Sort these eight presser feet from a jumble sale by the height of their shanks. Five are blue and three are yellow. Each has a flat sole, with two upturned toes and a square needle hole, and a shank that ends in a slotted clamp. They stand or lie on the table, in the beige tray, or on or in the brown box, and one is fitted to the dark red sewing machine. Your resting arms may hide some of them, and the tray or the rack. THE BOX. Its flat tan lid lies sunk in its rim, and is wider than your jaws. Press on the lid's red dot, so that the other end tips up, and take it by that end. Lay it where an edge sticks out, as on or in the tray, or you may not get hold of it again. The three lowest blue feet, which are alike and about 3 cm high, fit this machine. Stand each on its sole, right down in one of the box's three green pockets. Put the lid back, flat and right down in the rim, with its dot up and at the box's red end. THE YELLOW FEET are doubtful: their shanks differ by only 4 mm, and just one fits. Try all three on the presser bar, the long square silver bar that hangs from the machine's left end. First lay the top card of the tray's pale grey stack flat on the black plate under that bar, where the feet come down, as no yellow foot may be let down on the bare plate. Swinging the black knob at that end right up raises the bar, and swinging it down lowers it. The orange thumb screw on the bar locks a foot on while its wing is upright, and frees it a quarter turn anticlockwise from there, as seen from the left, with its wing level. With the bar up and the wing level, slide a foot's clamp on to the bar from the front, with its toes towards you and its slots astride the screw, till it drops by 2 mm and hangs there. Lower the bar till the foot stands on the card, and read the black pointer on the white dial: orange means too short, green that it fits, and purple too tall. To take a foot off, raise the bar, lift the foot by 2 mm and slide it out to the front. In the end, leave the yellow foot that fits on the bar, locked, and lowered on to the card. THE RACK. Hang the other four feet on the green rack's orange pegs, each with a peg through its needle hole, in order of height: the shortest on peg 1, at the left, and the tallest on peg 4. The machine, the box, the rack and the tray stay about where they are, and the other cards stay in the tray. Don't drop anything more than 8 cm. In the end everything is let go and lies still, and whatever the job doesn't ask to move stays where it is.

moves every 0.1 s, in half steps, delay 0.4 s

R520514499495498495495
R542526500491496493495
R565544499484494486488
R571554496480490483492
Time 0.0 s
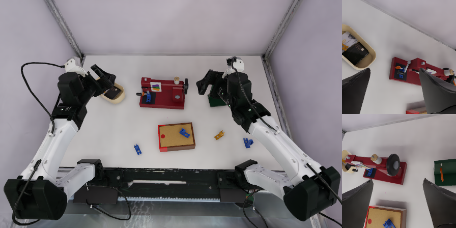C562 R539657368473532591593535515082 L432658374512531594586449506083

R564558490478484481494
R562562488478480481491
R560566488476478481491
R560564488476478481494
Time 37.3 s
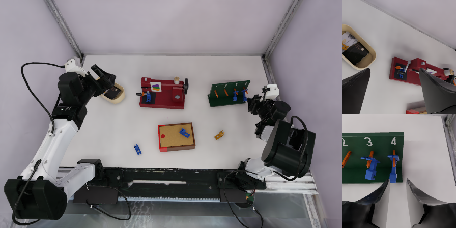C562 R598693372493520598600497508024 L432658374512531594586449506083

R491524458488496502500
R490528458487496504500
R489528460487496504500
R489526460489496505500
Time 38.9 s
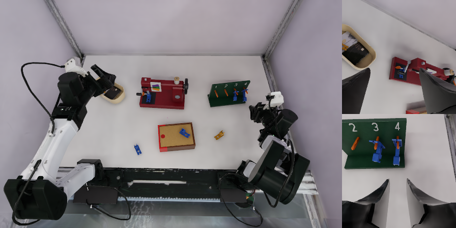C562 R597694361491525596600500510024 L432658374512531594586449506083

hold
L488516511494490501492
L479532521485480504492
L463550535477468505483
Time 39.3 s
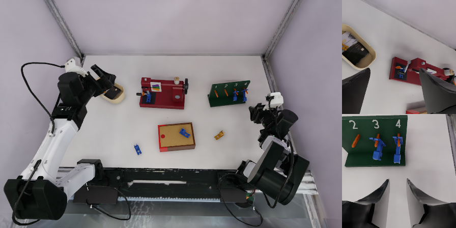C562 R597694361490526596599499510024 L432658374512531594586449506083

L454556542473460506488
L445552545473454506481
L442546545475450507489
L440548542473448506482
L440550540473448508489
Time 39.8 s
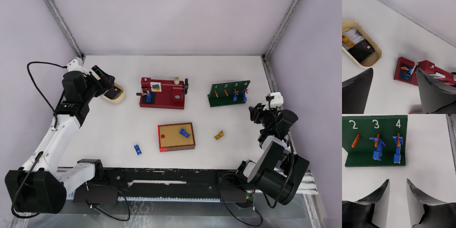C562 R597694361490526596599499510024 L428666378502541591586452519065

L436552538471446508481
L433554535471446508488
L433556533471444508483
L433556531471444508491
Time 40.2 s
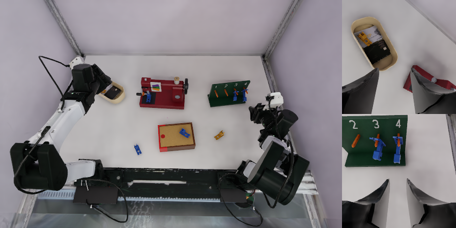C562 R597694361490526596599499510024 L421675386481553583581460544044

L436558528470446510490
L434558525468446510500
L433558521468444512500
L431556515468446512500
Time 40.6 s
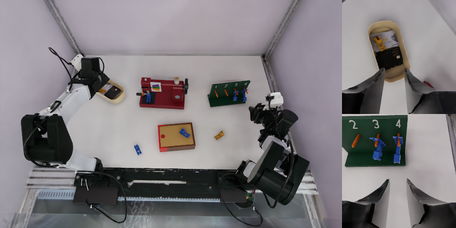C562 R597694361490526596599499510024 L414684394462563568570471566025

L439542500474456511500
L445536491474460511500
L450528485477464509500
L452522494479468509500
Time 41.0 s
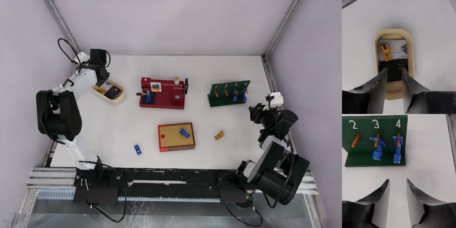C562 R597694361490526596599499510024 L408693402447569550555483582022

L455526486481472509500
L461522479481476509500
L465518475485480508500
L470514480487484508500
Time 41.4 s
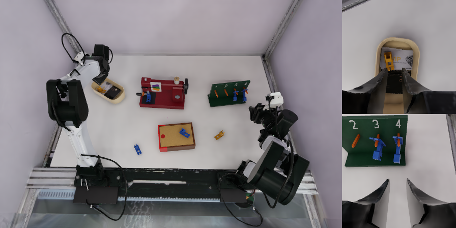C562 R597694361490526596599499510024 L404698406440572536543491590022

L470516480489486509500
L472518482491488509500
L472520482491488509500
L472512482491490507500
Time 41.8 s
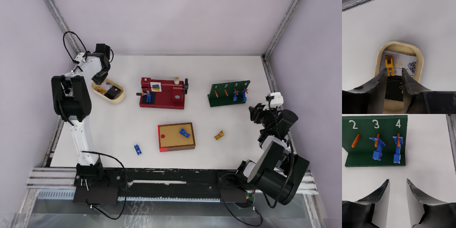C562 R597694361490526596599499510024 L402701406438573529537495593022

L474508482493490507500
L474504484493490507500
L476502485493492507500
L476502485493492507500
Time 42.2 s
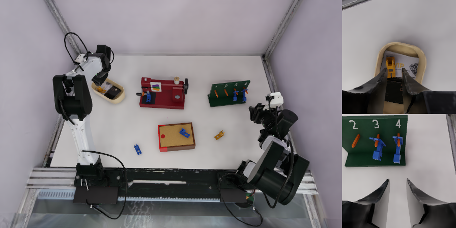C562 R597694361490526596599499510024 L402704406437573527536497593022

L476502485493492507500
L480502485493492507500
L485500488495494505500
L493500493
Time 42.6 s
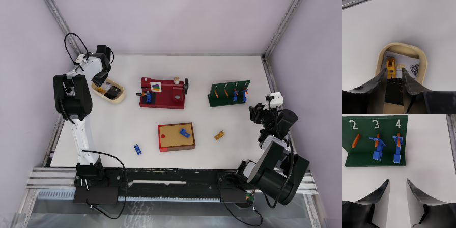C562 R597694361490526596599499510024 L401704406437573526535497594022

L499498496
hold
hold
hold
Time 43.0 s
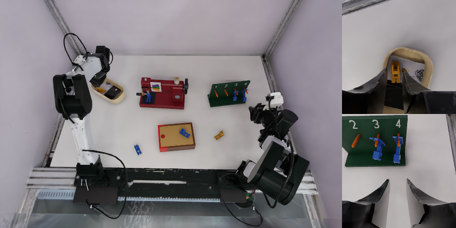C562 R597694361490526596599499510024 L398704404434572522532501595022

hold
L508508503
L514518502500504498500
L516528502501504496504
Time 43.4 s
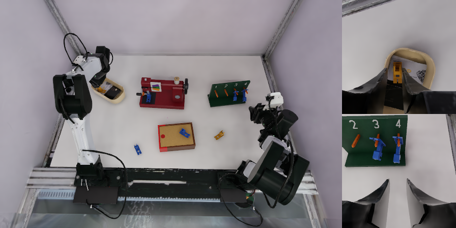C562 R597694361490525596599499510024 L398704404433571521531501595022

L518538502
L518538498
L519542496497504496500
L519542496
L517536496
L517538496
L517538496
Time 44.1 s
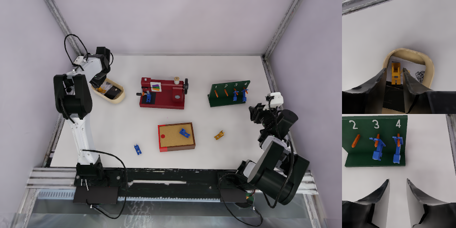C562 R597694361490525596599499510024 L398706404433571522531501595025

L519536496
L519538496
L517540494
L517536496
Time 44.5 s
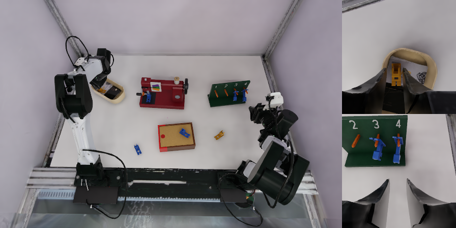C562 R597694361490525596599499510024 L398708404433571522531500595025

L517532494
L517526496
L517524496
L517522494
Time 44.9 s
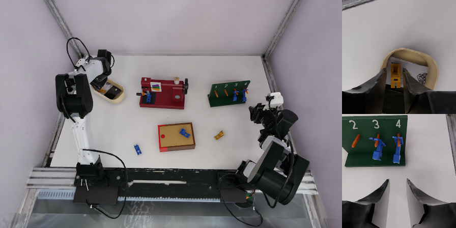C562 R597694361490525596599499510024 L398710404433571521531501595025

L517522494
L515520494
L512514500
L512508502
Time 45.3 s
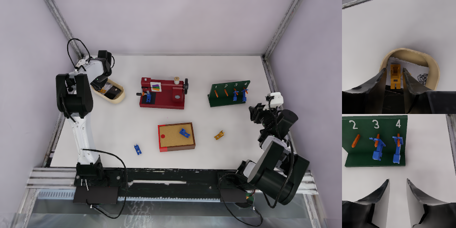C562 R597694361490525596599499510024 L398711404433571522531500595025

L508504501
hold
hold
hold
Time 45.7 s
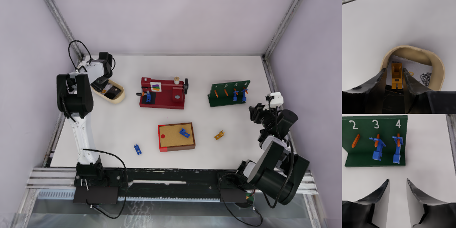C562 R597694361490525596599499510024 L399713404434572522532501595025

hold
L498498500500500500475
L498498500500500500475
L498498500500500500485
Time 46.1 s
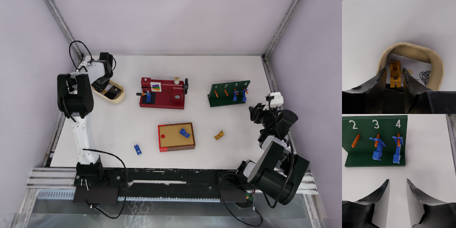C562 R597694361490525596599499510024 L400714404435573522533501595025

L498498500500500500487
L498498500500500500487
L500498500500500500487
L500480500
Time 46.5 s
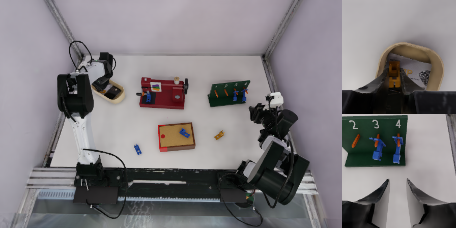C562 R597694361490525596599499510024 L400714404435573522533501595014

L500462500
L500440500
L500416500
L499404506
L499400506508500501490
L500416502508500501490
L500432502508500501490
L497442504508500501490
